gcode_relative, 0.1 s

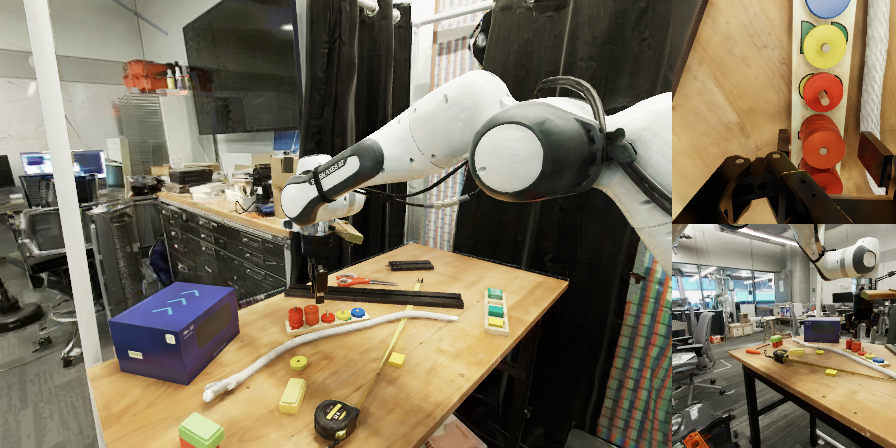R 725 -14 83, 2 0 -100, -87 50 -2, 51. Camera 125 469 470, 71 -66 -25, -68 -73 -3

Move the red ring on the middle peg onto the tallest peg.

G91 G1 X-1.1 Y-1.9 Z-2.2 A0.0 B0.0 C0.0 S49.9
